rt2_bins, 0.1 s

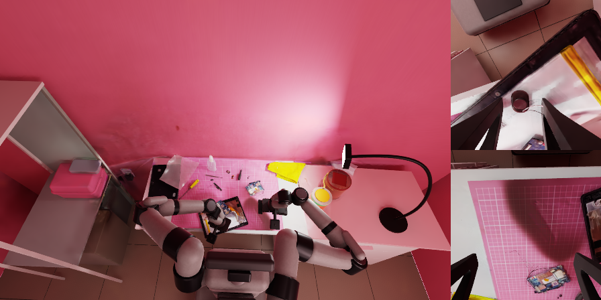R 310 -174 139, 2 2 -100, 1 100 2, 89. L 260 75 23, 1 0 -100, 38 93 0, 37. Camera -114 31 1275, 57 2 -82, 4 -100 0

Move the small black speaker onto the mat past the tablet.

0 128 128 128 128 128 128 3 128 129 128 129 128 128 149
